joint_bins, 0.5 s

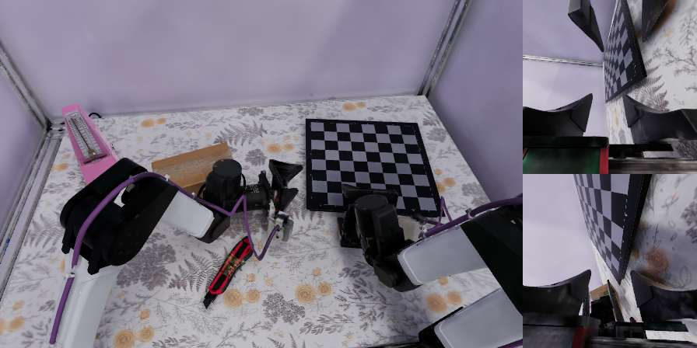R joints 21 86 14 39 28 106, 335 -228 52, 86 -17 -48, -48 8 -88, 83. L joints -39 133 66 55 41 84, 392 -120 77, 16 -98 -15, -24 10 -97, 62. Camera -105 -3 718, 63 -5 -77, -9 -100 -1

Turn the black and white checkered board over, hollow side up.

122 137 137 130 123 124 255 128 128 128 128 128 128 189
